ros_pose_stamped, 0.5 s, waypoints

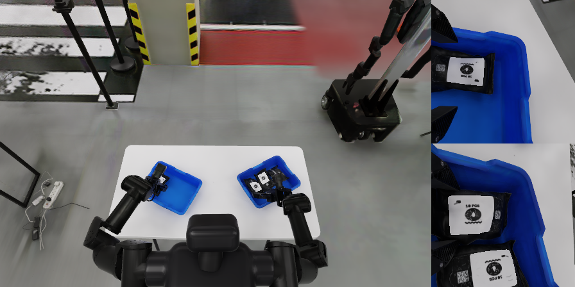R 495 -266 32, 47 52 -71, 47 -83 -31, 66. L 518 316 94, 53 4 -85, -37 -89 -27, 85. Camera -120 -17 1431, 57 0 -82, 1 -100 0
right_pose: {position: {x: 0.4950, y: -0.2656, z: 0.0322}, orientation: {x: -0.907, y: -0.179, z: -0.306, w: 0.229}}
right_gripper: {position: 0.0656}
left_pose: {position: {x: 0.5178, y: 0.3161, z: 0.0939}, orientation: {x: -0.936, y: 0.221, z: -0.262, w: 0.083}}
left_gripper: {position: 0.0852}

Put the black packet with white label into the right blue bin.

right_pose: {position: {x: 0.4966, y: -0.2640, z: 0.0343}, orientation: {x: -0.904, y: -0.180, z: -0.308, w: 0.233}}
right_gripper: {position: 0.0821}
left_pose: {position: {x: 0.5229, y: 0.3187, z: 0.0843}, orientation: {x: -0.935, y: 0.225, z: -0.262, w: 0.082}}
left_gripper: {position: 0.0843}
